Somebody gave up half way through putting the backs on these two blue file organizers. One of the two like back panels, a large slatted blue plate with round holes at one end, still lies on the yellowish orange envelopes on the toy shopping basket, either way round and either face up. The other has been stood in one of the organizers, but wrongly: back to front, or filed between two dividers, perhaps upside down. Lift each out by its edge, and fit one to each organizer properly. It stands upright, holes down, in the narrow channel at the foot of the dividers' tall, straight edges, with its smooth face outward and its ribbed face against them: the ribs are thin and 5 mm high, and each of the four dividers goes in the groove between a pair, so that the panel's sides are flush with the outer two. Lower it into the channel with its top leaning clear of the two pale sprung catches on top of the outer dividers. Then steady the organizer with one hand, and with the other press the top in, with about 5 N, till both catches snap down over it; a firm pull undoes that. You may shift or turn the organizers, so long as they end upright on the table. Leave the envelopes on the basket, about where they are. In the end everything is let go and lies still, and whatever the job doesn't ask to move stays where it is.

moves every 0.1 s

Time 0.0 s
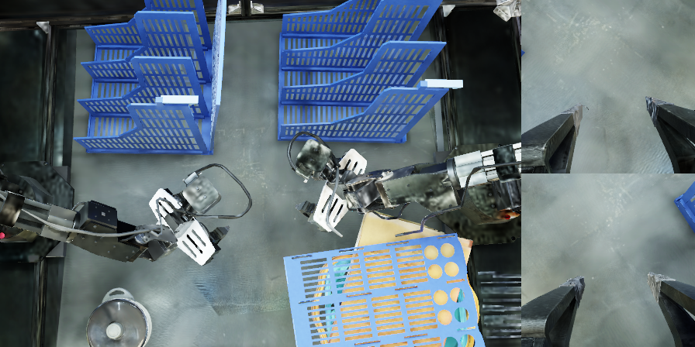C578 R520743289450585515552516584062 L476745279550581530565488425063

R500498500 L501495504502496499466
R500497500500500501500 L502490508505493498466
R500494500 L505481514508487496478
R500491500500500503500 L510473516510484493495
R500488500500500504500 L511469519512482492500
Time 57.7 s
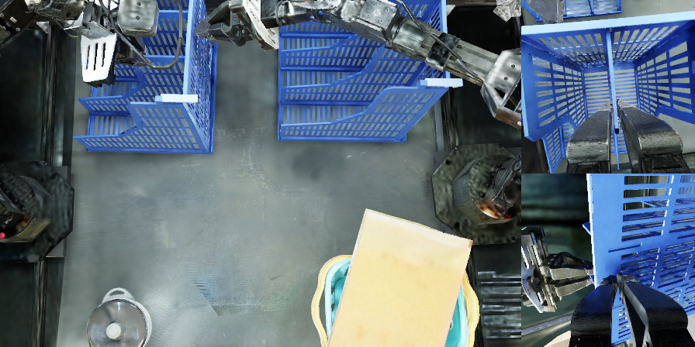C578 R473690347406535503534594497000 L454694337547588498494501400002

R494503495 L503500497
R494503495 L503499497
R494503495 L504500497
R494503495 L503500497
R494503495 L503499496
R496501498 L502500498500501500527
R498499500 L500501501500500500527
R503500500 L498496501500500500519
R507501499 L494492502
R518501499 L488481503
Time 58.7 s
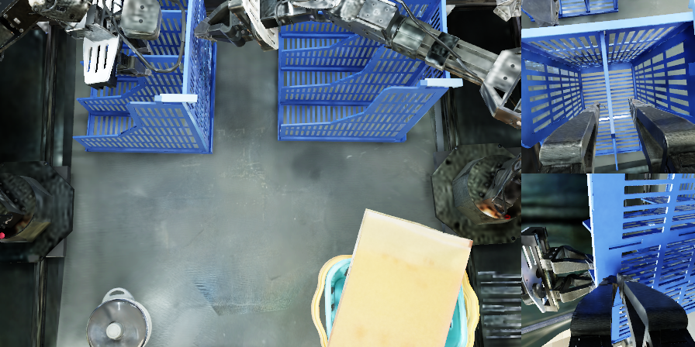C578 R473690346406535502535594497000 L454694335546589496492500400028

R528501499 L483469504
R538481497503501503500 L475450500504499495500
R542462494506502506500 L470437494508499492500
R529460493506501507540 L476450492508499492517
R515470494505501505540 L485468494507499494517
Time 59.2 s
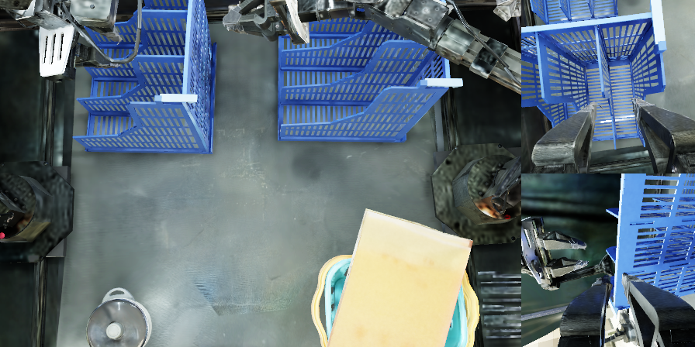C578 R485679345404528504528596501010 L446679334550587501493505400034

R505484497503500503533 L493482496504499496510
R502489498502500502513 L495488497503499497500
R501490498 L496490498503499497500
R501489498502500501500 L496492498503499498500
R501488498502500502500 L496494497
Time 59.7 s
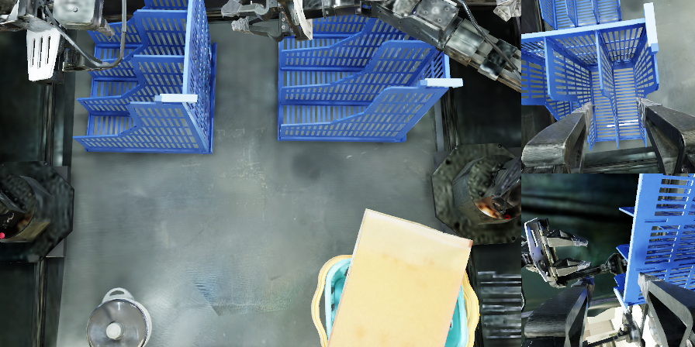C578 R487674344403525505525597504043 L445674332554584505493510401044

R500489498502500502500 L497495497502500498500
R499489498 L497495497
R500488498502500502500 L497495498
R499491497 L497497498
R499494497 L498498499
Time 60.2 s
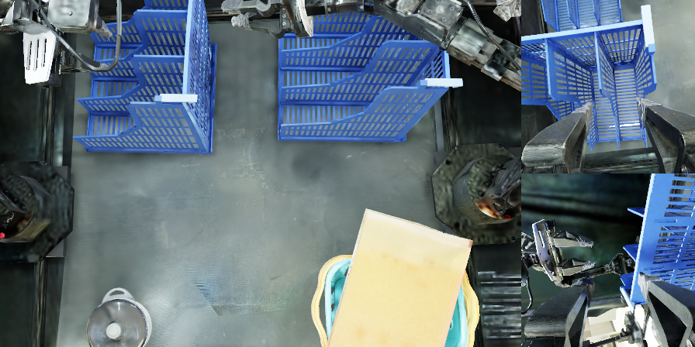C578 R487671344403523505523597505043 L444673331555583506494512401044

R499496498 L498498499
R499497498 L498499499
R499497498 L497499499
R499497498 L498498499
R500497498
R500498499
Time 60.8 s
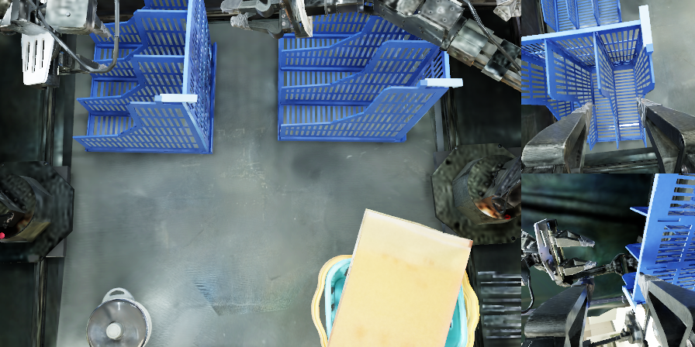C578 R487670343403523505523597505043 L444672331555583506493512401044

hold
hold
hold
hold
hold
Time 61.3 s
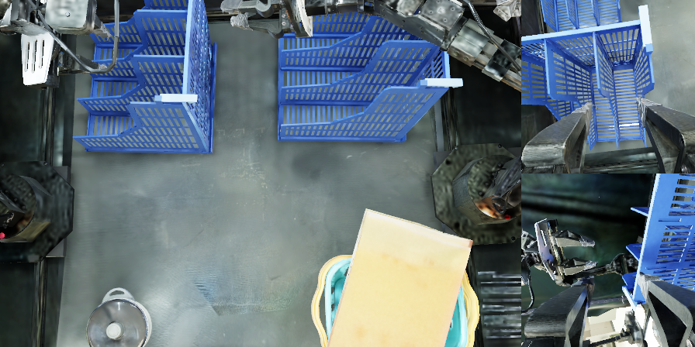C578 R487669343403522506523597506043 L444672331555583506493512401044

hold
hold
hold
hold
hold
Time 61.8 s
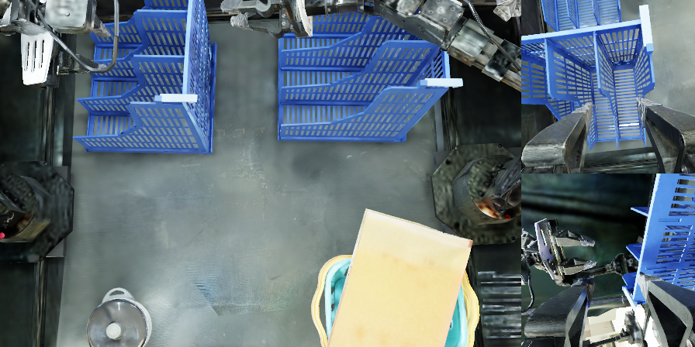C578 R487669343403522506523597506043 L444672331555583506494512401044

hold
hold
hold
hold
hold
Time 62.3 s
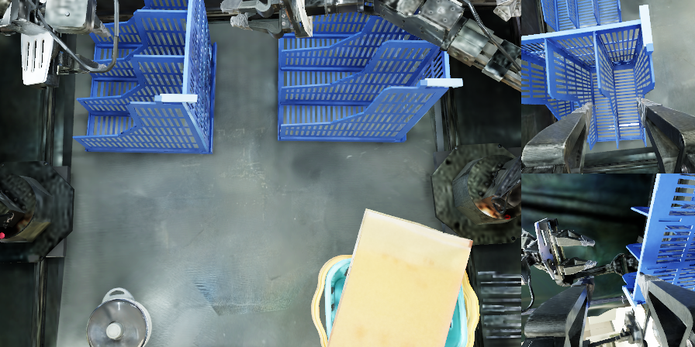C578 R487669343403522505523597506043 L444672331555583506494512401044

done
